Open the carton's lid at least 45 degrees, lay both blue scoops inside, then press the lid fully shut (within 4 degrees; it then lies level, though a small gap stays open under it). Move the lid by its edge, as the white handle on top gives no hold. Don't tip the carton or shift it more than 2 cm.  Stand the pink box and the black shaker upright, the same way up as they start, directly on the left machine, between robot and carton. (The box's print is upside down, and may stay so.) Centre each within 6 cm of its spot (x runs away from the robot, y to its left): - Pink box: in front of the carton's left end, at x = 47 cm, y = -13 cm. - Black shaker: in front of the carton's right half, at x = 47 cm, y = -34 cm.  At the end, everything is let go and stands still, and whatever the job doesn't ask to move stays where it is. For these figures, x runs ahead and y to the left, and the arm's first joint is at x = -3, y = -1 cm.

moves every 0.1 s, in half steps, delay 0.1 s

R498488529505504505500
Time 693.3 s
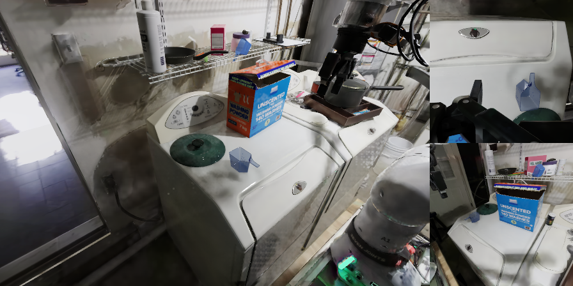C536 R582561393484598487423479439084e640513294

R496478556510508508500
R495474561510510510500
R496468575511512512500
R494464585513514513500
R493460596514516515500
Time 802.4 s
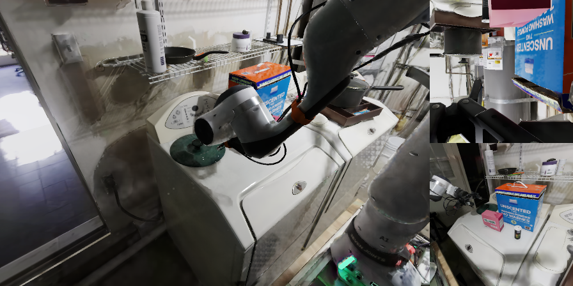C536 R546591428558524578420497561085e592500336

R493504495
R493504495
R493504495
R495504497
R496504499
hold
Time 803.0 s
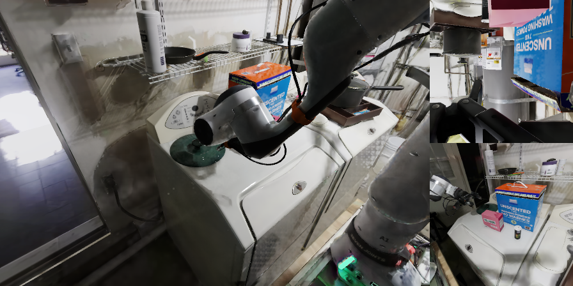C536 R545591427558524578420497560085e592500336

hold
R498498500
R496496501
R496496501
hold
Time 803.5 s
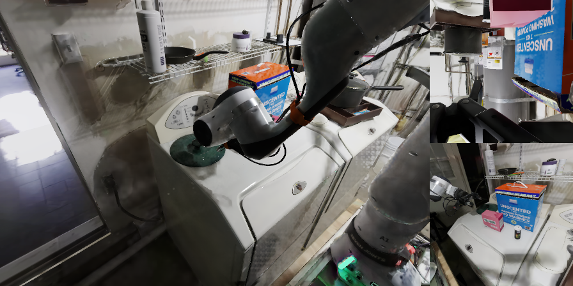C536 R545591427559523578420498560085e591500337

hold
hold
hold
hold
hold
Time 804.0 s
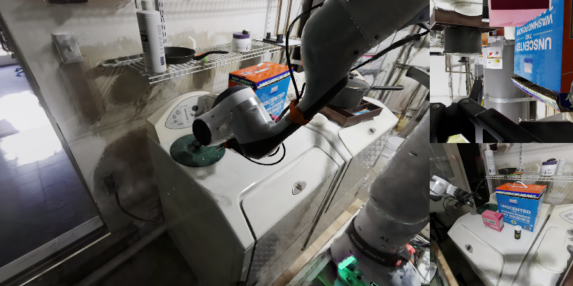C536 R545591427559523578420498561085e591501337

hold
hold
hold
hold
hold
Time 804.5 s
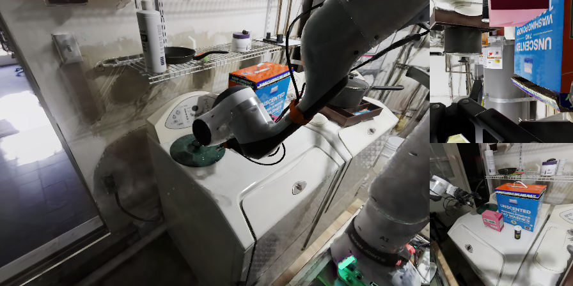C536 R545591427559523578420498561085e591501337

hold
hold
hold
hold
hold
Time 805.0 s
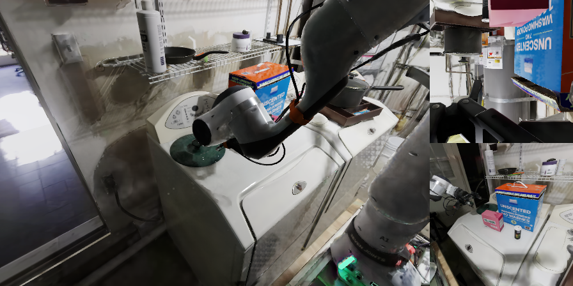C536 R545591427559523578421497561085e591501337

done
